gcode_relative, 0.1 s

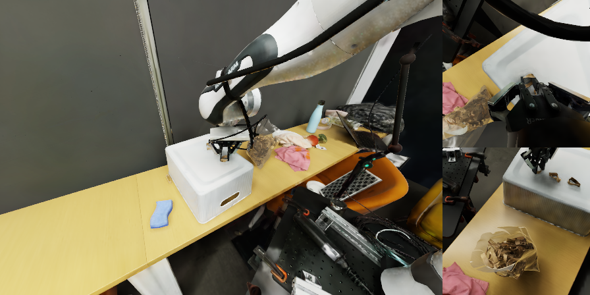R 627 -17 174, 0 0 -100, 72 69 1, 28. Camera 304 386 568, 54 -64 -55, -75 -66 2

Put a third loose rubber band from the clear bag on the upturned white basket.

G91 G1 X0.0 Y0.0 Z0.0 A0.0 B0.0 C0.0 S6.0
